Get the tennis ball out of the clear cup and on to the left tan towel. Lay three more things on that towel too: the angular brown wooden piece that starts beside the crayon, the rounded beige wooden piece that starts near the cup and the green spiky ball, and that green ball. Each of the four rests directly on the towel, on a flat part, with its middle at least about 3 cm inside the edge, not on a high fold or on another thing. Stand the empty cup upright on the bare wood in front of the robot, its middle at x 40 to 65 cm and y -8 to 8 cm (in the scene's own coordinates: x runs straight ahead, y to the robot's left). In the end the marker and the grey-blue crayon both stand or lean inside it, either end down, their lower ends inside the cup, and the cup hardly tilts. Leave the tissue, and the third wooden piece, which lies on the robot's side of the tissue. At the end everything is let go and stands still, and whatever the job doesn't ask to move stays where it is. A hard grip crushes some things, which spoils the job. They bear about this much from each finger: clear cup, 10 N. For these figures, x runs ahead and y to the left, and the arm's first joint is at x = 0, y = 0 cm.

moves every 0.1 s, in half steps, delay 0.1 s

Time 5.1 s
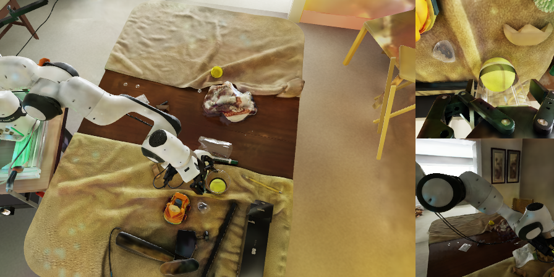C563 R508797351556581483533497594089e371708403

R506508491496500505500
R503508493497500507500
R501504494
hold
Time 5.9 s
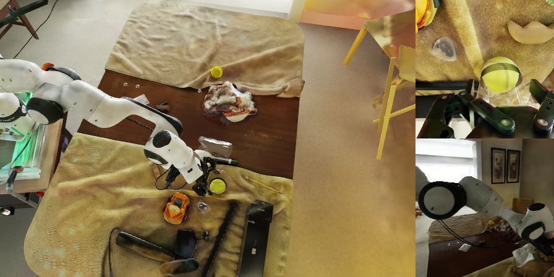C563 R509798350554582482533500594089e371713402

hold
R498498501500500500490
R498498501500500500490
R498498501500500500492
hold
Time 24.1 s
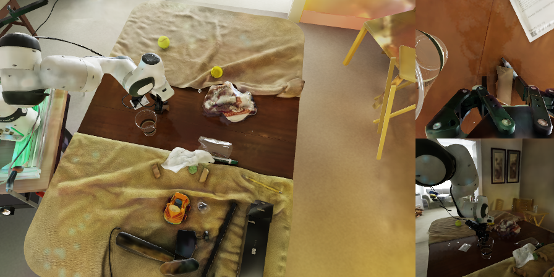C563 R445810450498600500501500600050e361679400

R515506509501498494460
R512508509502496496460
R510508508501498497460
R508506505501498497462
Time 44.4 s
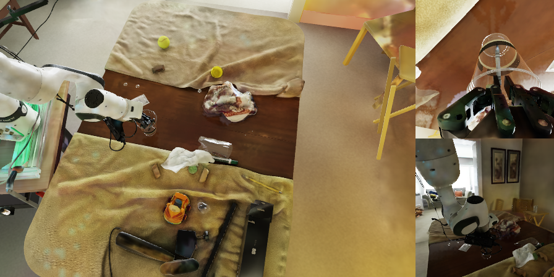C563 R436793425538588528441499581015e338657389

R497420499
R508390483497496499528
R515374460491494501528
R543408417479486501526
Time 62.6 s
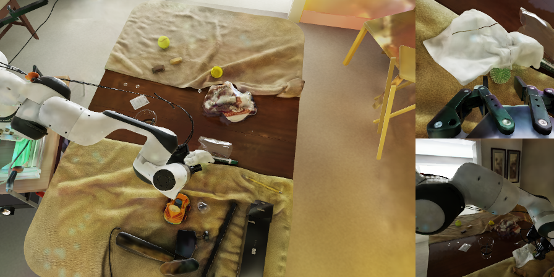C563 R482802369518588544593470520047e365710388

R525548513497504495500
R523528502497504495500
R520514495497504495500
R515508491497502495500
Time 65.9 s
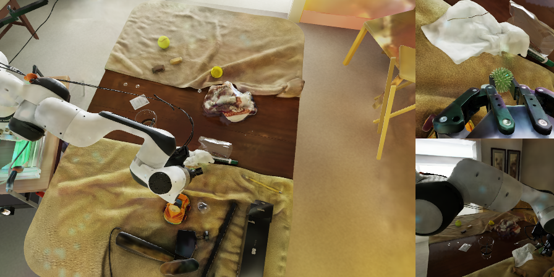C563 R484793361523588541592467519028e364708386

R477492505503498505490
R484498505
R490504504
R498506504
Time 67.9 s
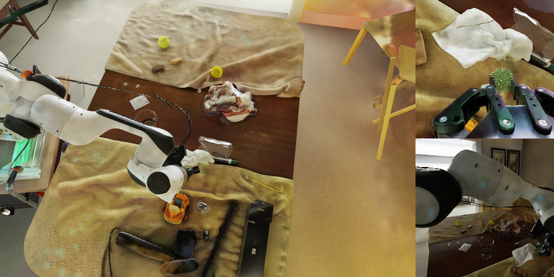C563 R482791363521588543593468520028e363703386

R470430653499478503490
R453456682499478506490
R444478690497480507490
R434492689496482505490
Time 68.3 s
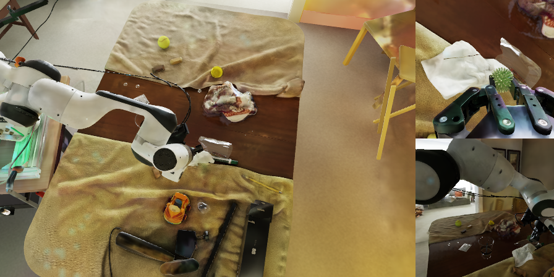C563 R484782383518587546590466529028e363692392

R429496685496484505490
R429496681498484504490
R429492678498484504490
R430490675495484503490
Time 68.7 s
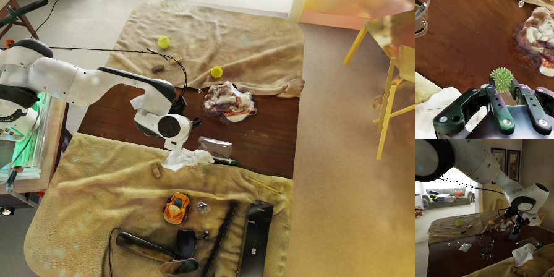C563 R481782411513587547587467537028e363681401

R433490676495486503490
R434490675495486503490
R437492676495488503490
R440492672495488503490
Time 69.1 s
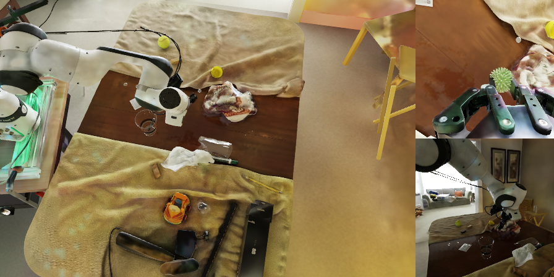C563 R476782439508587549582467546028e362675410

R443494670495488503490
R445494669495488503490e487468574
R446494668494488501490e490476575
R449496668494488501490
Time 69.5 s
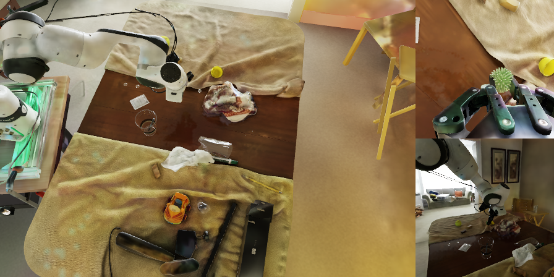C563 R472782467504587550578467552028e362673419

R451498667494488501490
R456524650494488501490
R464550635494486501490
R476586595494490501490
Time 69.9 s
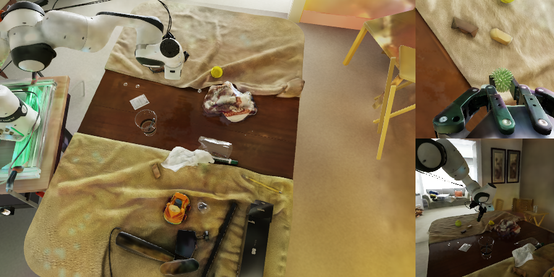C563 R465782493499587549574467559028e363674430

R490612560494492501490
R500624526496496500490
R507626507494496499490
R507600500496496498490
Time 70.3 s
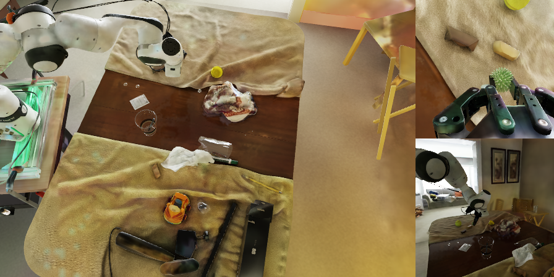C563 R462796503496587549572469562028e366682435

R508576502495496496490
R508542505495496496490
R506516506495496496490
R503502505495496496490
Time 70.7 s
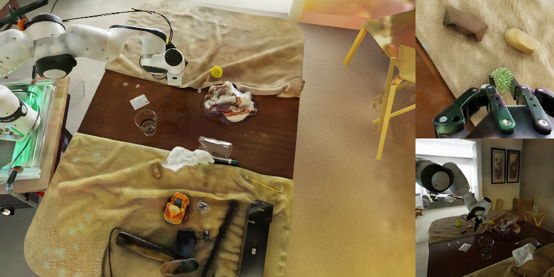C563 R463808503496587549572469561028e369690436

R500500504495496496490
R498502504495496496528
R495504503494496499528
R495502503496496498528
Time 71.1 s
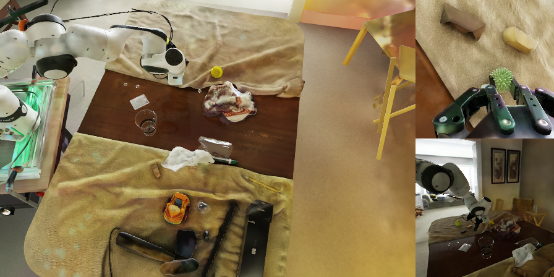C563 R464808503496587549572468562031e370691436

R497502502497498499521
R499502498497500499512
hold
hold
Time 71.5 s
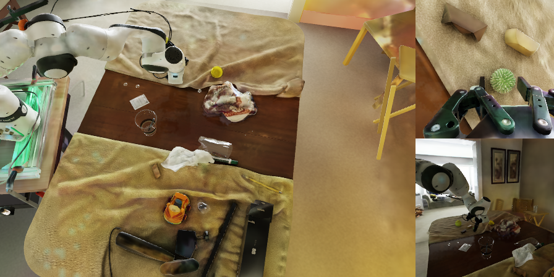C563 R463808504496588547570468564056e369691437

hold
hold
hold
hold
R498468485
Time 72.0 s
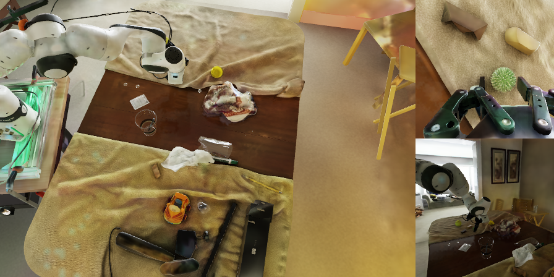C563 R464808503497588547570469564056e369691437

R500438469
R499386465495496496500
R494340464491494494500
R499340426484486489469
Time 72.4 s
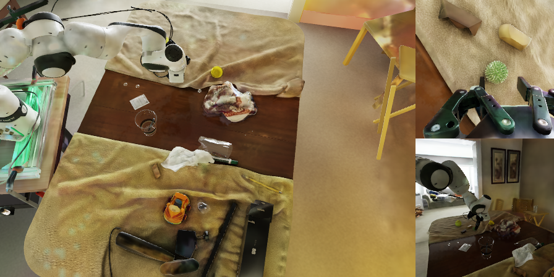C563 R467801502500589546570467564056e368687436

R502360386475482487469
R513410343472480485471
R520456320472480485481
R525486313473478484491
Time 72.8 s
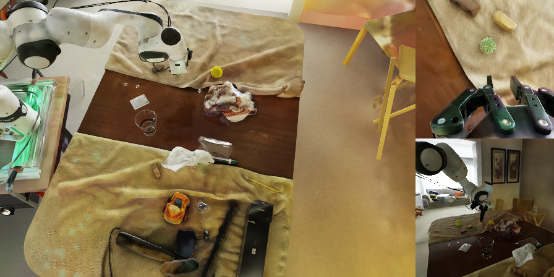C563 R474782487508593536563468571030e363676433

R529500315473476484500
R536500320474474481500
R542496325475474478500
R547492329475474478500
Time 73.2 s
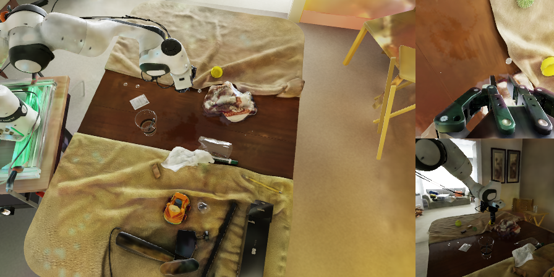C563 R481782458515596522553474580025e363674427

R552492329475476478500
R557492330475476478500
R562494330475476478500
R569498330476476477500
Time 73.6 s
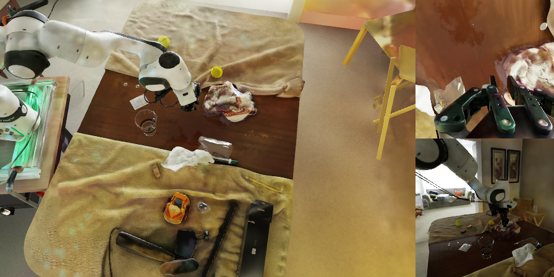C563 R489781432524596510543480588025e363675422

R572504328476474477500
R577512328474474476500
R578516327473474475500e528576454
R581544346474476476500
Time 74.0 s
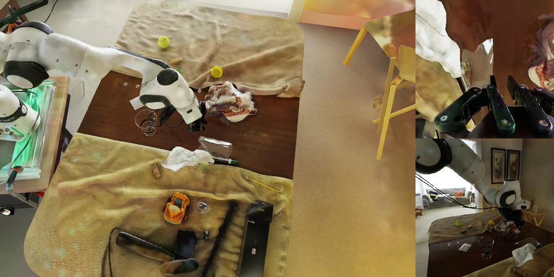C563 R498780406535594500532488594025e365679415

R582570367475476478500
R575602409480480479500
R571624437482482483500
R555596463488488489500
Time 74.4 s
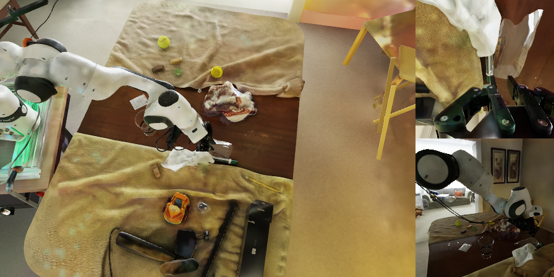C563 R507789387545589492523496597025e369692410

R540558477492490491500
R532518483496494493500
R523494484497494495500
R517488485496494498500
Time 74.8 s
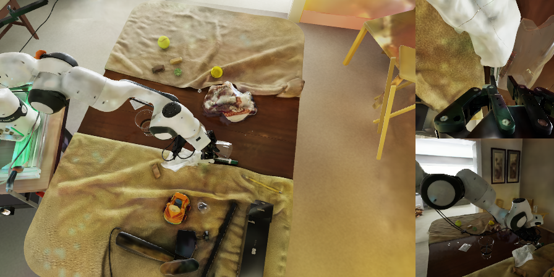C563 R511800386548587491521499598025e372705410

R509492488
R503502489
R498508489
R495510492
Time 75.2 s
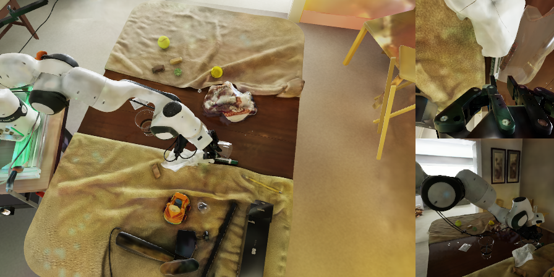C563 R513798385550586490518500598025e372706409

R495506496
hold
R499498506
R499496506
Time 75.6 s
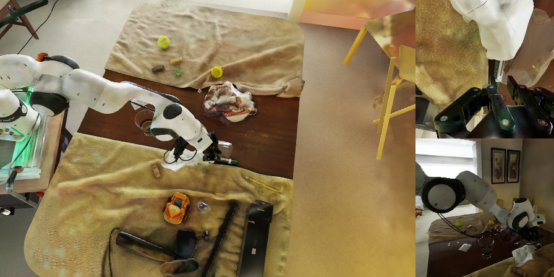C563 R513799383549586490518501598025e372707409

R499498506
R499498506
R498498504
hold
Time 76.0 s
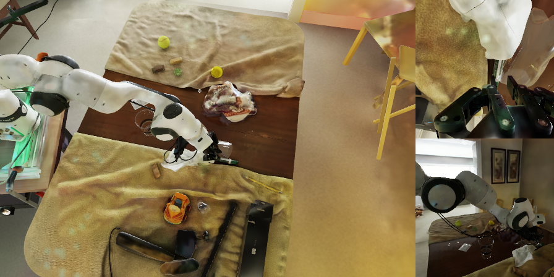C563 R513799384549587491518500598025e372707409

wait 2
R506520499502500499500
R513542494500500496500
R521556492500500493500
R527566490499500491500
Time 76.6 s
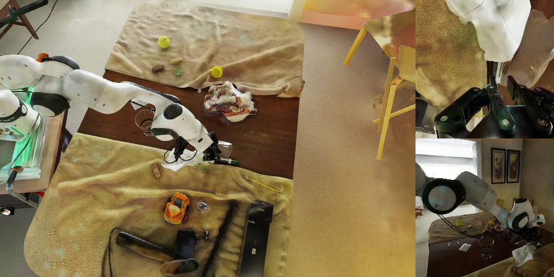C563 R513801384549587491518500598025e372709409

R527558490499500491500
R528548492497498492500
R522528493499498494500
R520512495
